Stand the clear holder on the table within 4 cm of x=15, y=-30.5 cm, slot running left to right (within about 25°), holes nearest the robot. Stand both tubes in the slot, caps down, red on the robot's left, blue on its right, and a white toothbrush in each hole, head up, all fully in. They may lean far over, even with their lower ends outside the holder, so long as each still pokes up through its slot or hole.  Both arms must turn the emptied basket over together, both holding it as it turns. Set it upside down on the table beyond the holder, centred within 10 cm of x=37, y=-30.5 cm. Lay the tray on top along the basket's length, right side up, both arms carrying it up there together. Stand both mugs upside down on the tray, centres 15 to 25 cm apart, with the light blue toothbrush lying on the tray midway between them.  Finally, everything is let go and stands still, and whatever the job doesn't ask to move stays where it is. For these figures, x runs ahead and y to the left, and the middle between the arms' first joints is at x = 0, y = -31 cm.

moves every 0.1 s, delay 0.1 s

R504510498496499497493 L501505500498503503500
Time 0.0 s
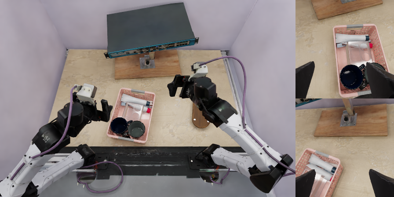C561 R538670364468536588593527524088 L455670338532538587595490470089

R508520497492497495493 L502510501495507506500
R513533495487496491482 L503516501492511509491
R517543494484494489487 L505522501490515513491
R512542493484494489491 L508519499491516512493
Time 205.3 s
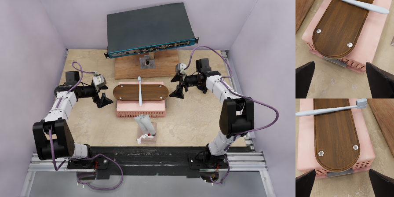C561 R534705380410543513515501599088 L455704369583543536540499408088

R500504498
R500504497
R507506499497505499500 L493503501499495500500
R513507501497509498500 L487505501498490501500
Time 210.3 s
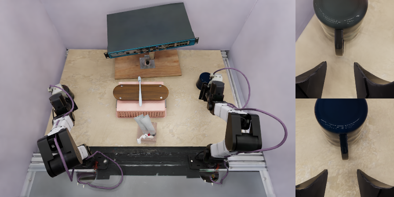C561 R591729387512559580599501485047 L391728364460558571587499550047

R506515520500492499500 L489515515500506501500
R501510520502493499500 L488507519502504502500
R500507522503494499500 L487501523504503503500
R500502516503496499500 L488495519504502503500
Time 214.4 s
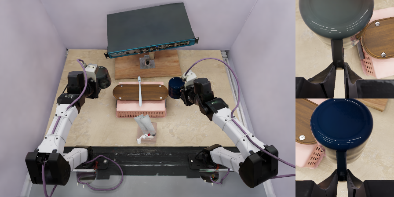C561 R549702366466564569588497546012 L440697372519563575598495479014

R455464501506486504490 L543490491502514501490
R450472506505485504490 L548491490504516501490
R454479510504487505490 L542493491505513501490
R460482513504490505490 L533495493506510501490
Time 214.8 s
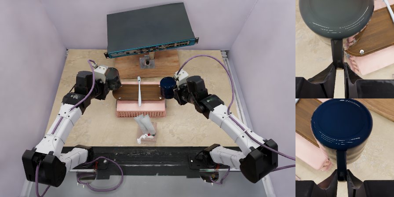C561 R538699365457564564582498557012 L453696369530563571593496464014

R465479514505491506490 L526496496506507501490
R470479511505492506490 L521496498506505500490
R476483508505494506490 L514501499506503499490
R481486506505495505490 L509505500505502499490
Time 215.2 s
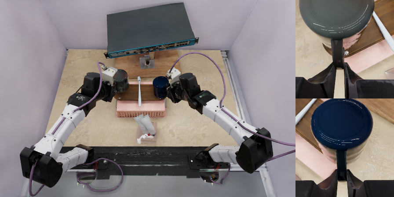C561 R531701368452564560578500562012 L461695367536562570589498455014

R485488504504496504490 L505509500504501499490
R486491503504496504490 L505510499503501499490
R488494503504497503490 L506508499504501499490
R488496502503497503490 L507508499504501499490
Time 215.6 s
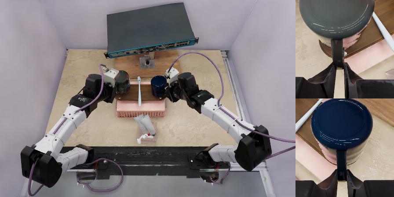C561 R529701369450562560577500564012 L462697367537562570589499454014

R489499501503497503490 L507507499504501499490
R490498500502497502490 L505505500504501499490
R492498499502497502490 L504502500504500499490
R493497498501497501490 L503500500504500499490
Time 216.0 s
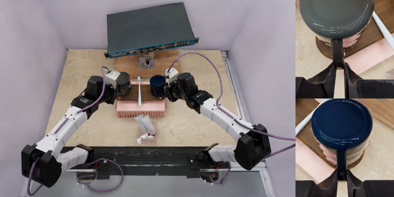C561 R527701370449560561577500564012 L463700366537561570589499453014

R493497497501497501490 L503500500503500499490
R493497497 L503501499503500499490
R493497497 L503501499503500499490
R494497497 L503500499
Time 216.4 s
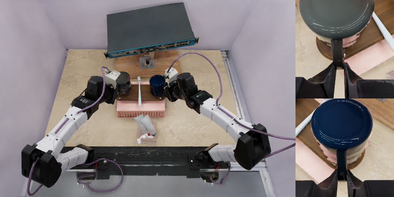C561 R527701370448560561576500564012 L463700367537561570589500454014

R496497498 L502498500
R498497499 L501497502
R500497501 L500498501
R500497501
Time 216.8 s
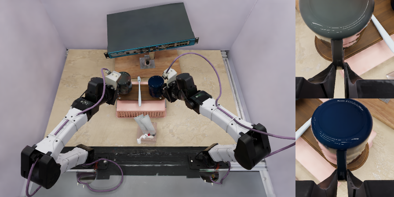C561 R526701369447560560575501566012 L464699367538558572588500453014

R500497501 L500502499
R500497501 L500502499
R500497501
R500497501
R500498501
R500497501
R500498501
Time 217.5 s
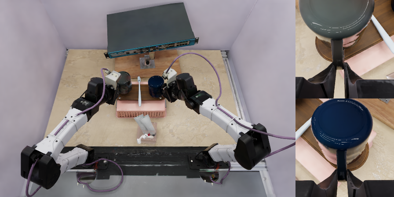C561 R526701369447560560575501566012 L464699367538558572589500454014

R500497501 L497503496498500500490
R500498501 L495506492
R500498501 L493507489497500500490
R500498501 L492508487496500500490
R501500500502500502490 L494505490496500500490
R502502500503500503490 L496504493497501500490
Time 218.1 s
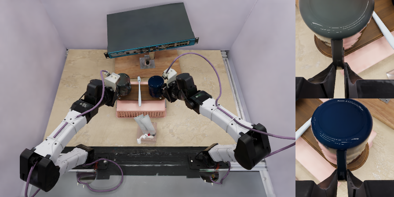C561 R526701369447560560575501566012 L463701364538559572589500453014

R503504499505500505490 L497510495497500500490
R504505498505500506490 L497515496
R504505497505500506490 L497518497
R503505497504499506490 L498516499
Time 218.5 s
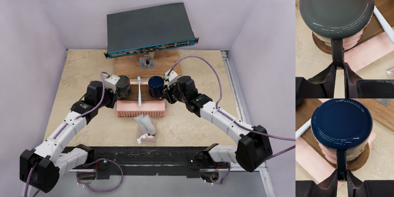C561 R526703369445555562575500567012 L463704363537561570588499453014

R502504498503499505490 L499507503
R502502499501499503490 L499502503
R502501500 L499501502
R502500500 L499501501
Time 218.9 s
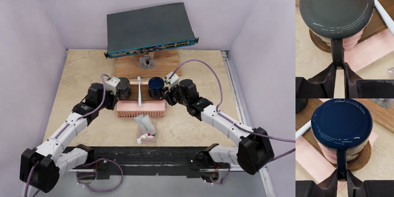C561 R526704368442552563574500568012 L463706363537561570588499453014

R503501501 L498501501
R503501501 L498501501
R503501501500501501531 L499501501500500499529
R502501500500501501531 L499501500499501499529
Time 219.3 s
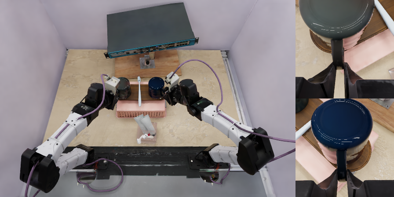C561 R526704368442551563574501568013 L462706363538560570589499454014

R501502499499501501528 L500501499499501500526
R504513495495501498500 L498510494495501502500
R505520494492501496500 L497513492493500503500
R505521493492501496500 L497513492493500503500
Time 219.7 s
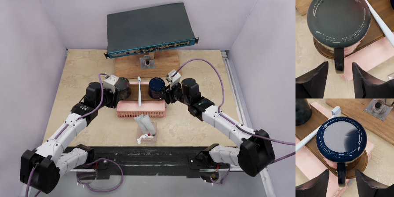C561 R525699370439544566574500568042 L463703365540555573588499453041

R505520493492501496500 L497513492494500503500
R504517494494500496500 L498510494495500503500
R503512496496500497500 L499506496497500502500
R508499492 L495496491
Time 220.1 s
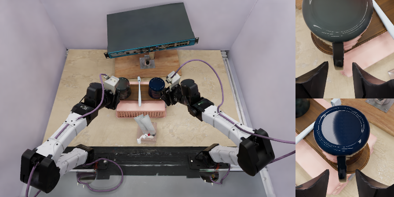C561 R526703368441549564574502567042 L462706363539560570588498453041

R513488487 L491485485
R519477480 L487473479
R522467475 L485462475503500499500
R525459470 L483452472
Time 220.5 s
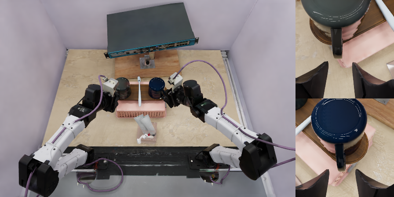C561 R530701365442552563575502566042 L460704358538562569589498454041

R527456468 L481450467
R523456471 L483457467
R518454476502497500500 L485466470498502501500
R509468484502497500500 L490484478496502502500
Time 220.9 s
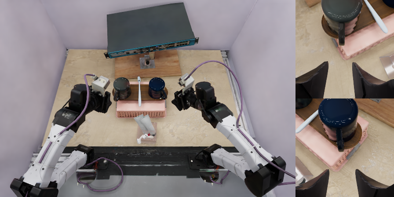C561 R538691356443551564576503565042 L455687351538557573589498455041

R504481490501497499500 L495495486497502502500
R500488494502497499500 L499501493497502501500
R499486498503497500500 L500500497
R498483501505497501500 L501497499
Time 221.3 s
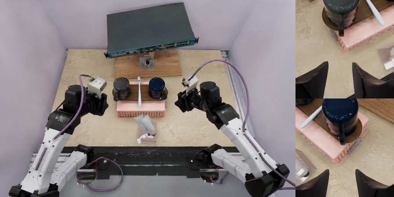C561 R541689353443554562576505565042 L453685346538560570589498454041

R497481502506497501500 L501496501
R498482503506498501500 L500495501
R498487502505499501500 L500495502
R499493501 L500496502
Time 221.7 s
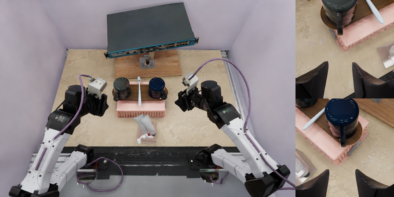C561 R540686353442552563574503567042 L453685346538561570588497453041

R499497500 L500498501
R499498501
hold
hold
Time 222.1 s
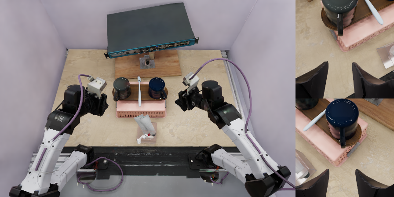C561 R540685353442551563574502567042 L453684346539560570588498453041

hold
hold
hold
hold
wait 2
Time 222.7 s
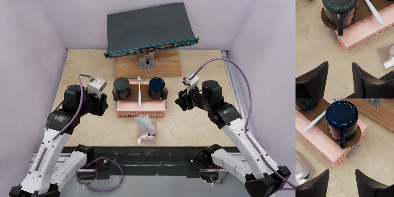C561 R540684353441550564574502567042 L453684346539560570588498453041

hold
hold
hold
hold
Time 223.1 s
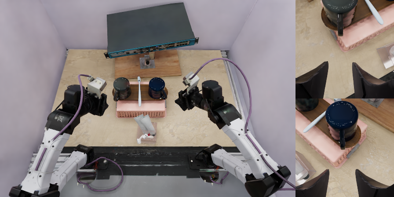C561 R540684353441550564574502567042 L453684346539560570588498453041

hold
hold
hold
hold
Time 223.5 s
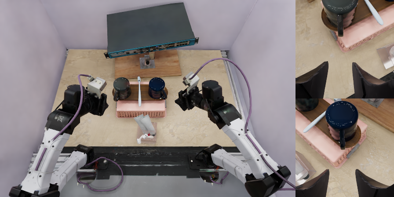C561 R540684353441550564574502567042 L453684346539560570588498453041

hold
hold
hold
hold
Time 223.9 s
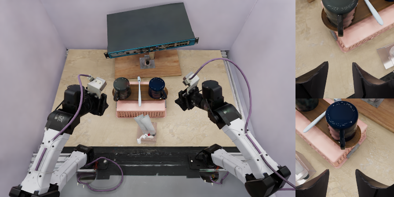C561 R540684353441550564574502567042 L453684346539560570588498453041

done
